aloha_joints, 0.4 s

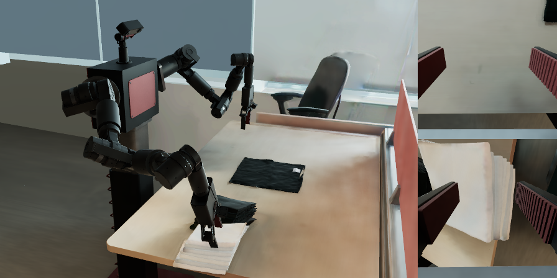R joints -69 36 135 -42 56 119 -31, 569 -601 147, 4 46 -89, 11 -88 -45, 62. L joints 51 72 -96 -112 -49 143 -50, 365 463 131, -3 -2 -100, 2 -100 2, 86. Camera 936 -1677 868, -32 88 -34, 94 34 0
[0.892, 1.264, -1.683, -1.963, -0.853, 2.488, -0.877, 1.00, -1.202, 0.623, 2.357, -0.731, 0.986, 2.085, -0.548, 0.72]

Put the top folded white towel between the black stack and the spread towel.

[0.892, 1.264, -1.683, -1.963, -0.853, 2.488, -0.877, 1.00, -1.283, 0.680, 2.412, -0.852, 1.012, 2.113, -0.495, 0.54]
